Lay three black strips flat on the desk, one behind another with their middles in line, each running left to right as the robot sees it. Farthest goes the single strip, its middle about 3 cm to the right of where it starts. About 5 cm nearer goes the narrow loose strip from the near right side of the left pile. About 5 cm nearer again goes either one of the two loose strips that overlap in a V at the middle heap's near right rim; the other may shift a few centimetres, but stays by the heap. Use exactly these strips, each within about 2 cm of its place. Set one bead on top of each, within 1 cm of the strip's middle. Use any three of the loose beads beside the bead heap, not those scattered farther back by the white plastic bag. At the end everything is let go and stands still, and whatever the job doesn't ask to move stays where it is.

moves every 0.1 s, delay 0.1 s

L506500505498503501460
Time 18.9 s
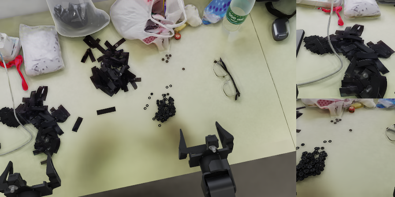C575 R538713287481535592598499521099e572713172 L424713265481534592598502520099e437712145

L512500511497507502460
L521499521495514504460
L525499528492519506465
L525499529490522508481
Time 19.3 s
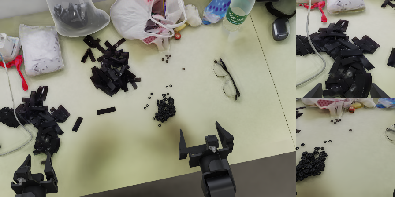C575 R538713287481535592598499521099e572713172 L431714269493541591600505506043e434712150

L525500528490523508494
L522501526490524508500
L520502525489524508500
L517503525489522509500
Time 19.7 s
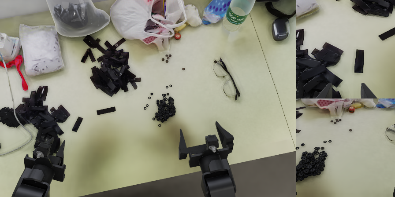C575 R538713287481535592598499521099e572713172 L443715279520554582595511470029e421707165

L518503525488522508500
L519504524488523508500
L516504525489522509500
L515506525488522508500
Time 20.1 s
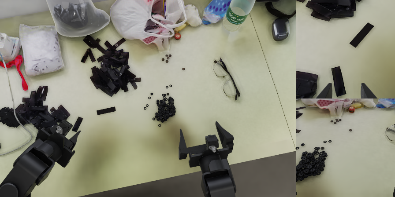C575 R538713287481535592598499521099e572713172 L454715287539568562577513438029e413698185

L518507525487522508500
L521508528487521508500
L531506530487522506500
L533513526488520505500
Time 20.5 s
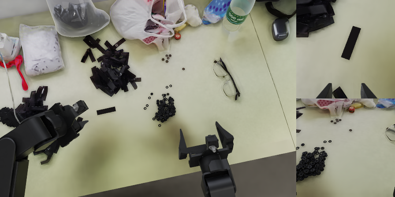C575 R538713287481535592598499521099e572713172 L460716296546581535551508414029e412683208

L526519522489516505500
L510527509491508504500
L502526502494501503500
L498520499497500502500
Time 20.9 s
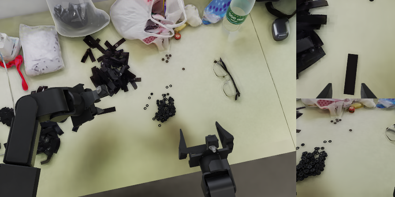C575 R538713287481535592598499521099e572713172 L469721304549585518533501406029e421667227

L502515498
L505509499
L508503501
L507500502
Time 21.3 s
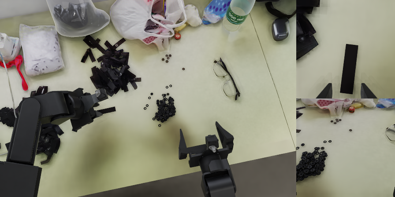C575 R538713287481535592598499521099e572713172 L467727302548586516534499406029e422667227

L506499502
L506498502
L506497503
L506497503
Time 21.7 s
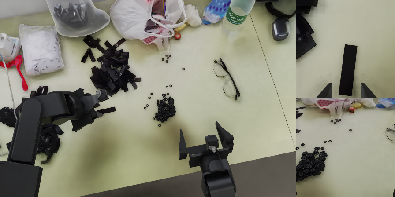C575 R538713287481535592598499521099e572713172 L468728302548586516534499406029e423666228

L505497502
L502499501
hold
hold
